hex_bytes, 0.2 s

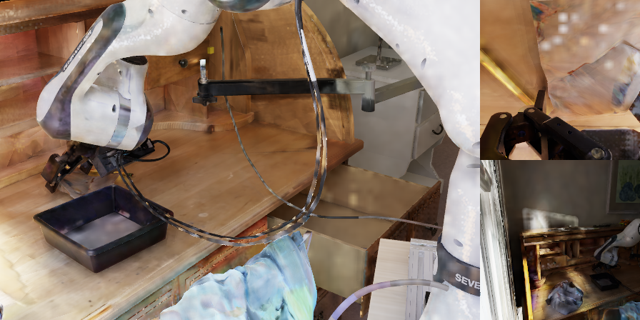R -352 530 1091, -47 83 29, -52 0 -85, 86. Camera 715, 0 40 91, 100 0 0

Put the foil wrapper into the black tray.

7F98087FB7FA8098067E2
